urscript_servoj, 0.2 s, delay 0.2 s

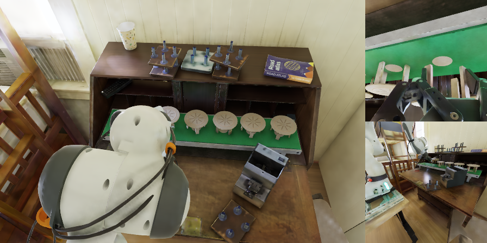R joints -57 19 45 -127 -95 158 100, 629 -132 141, 54 -34 -77, 51 86 -2, 63. Camera -18 -202 947, 64 -1 -77, -6 -100 -4
servoj([-0.9965, 0.3294, 0.7813, -2.2149, -1.6566, 2.7654, 1.7409])
rq_move(72)

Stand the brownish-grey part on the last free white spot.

servoj([-0.9642, 0.4349, 0.7567, -2.1501, -1.7514, 2.7395, 1.7957])
rq_move(114)
